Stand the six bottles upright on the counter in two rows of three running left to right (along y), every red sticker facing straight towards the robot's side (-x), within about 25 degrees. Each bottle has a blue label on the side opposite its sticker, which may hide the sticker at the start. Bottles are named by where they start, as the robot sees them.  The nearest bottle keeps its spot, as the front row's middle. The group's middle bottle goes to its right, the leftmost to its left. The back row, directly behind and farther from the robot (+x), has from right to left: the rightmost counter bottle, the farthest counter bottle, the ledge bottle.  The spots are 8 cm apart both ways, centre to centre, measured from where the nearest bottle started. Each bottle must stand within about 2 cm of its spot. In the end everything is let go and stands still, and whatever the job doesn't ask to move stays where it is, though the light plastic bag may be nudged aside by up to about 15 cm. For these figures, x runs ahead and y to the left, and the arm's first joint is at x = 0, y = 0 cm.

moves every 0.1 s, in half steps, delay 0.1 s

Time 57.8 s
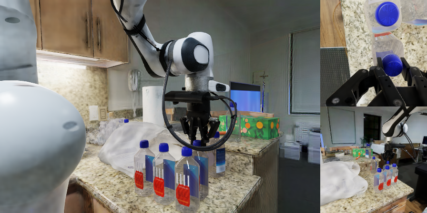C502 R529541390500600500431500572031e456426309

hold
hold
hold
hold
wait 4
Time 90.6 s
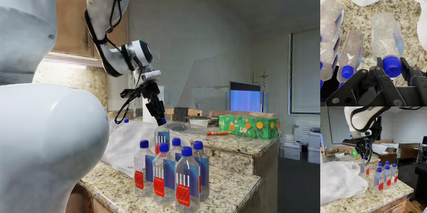C502 R500529430531594486540500592031e457429326

R472538425500534500490
R480530430501534502490
R487524433501532502490
R489514448502522503490
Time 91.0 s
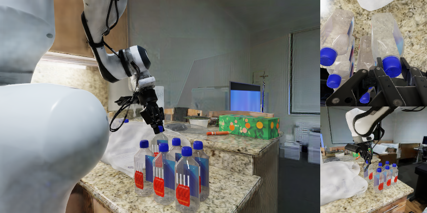C502 R499535422530593481555499583031e456429324

R489514455500518504490
R490516461501518506490
R489518464501516506490
R489518467501516506490
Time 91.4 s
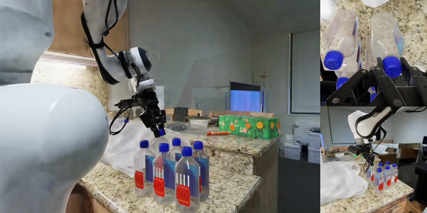C502 R499537418530593478562499578031e456428323

R488516472503512508490
R485516479503510508490
R483518484503508508490
R484522486503506508490
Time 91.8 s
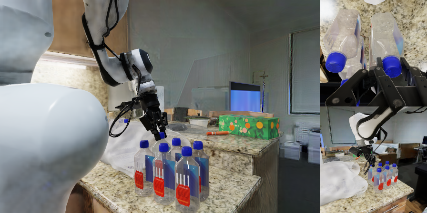C502 R500539415529593476566499575031e456428323

R484520489503504508490
R484518493504502507490
R485514495504502507490
R485512498504502507490
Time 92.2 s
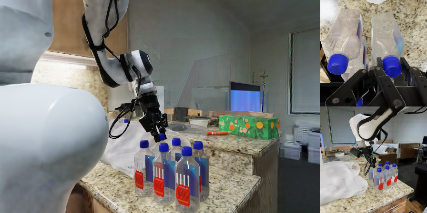C502 R500540414528593475567500574031e456428323

R486512500505502508490
R486510500505500508490
R488510500504500507490
R492506498
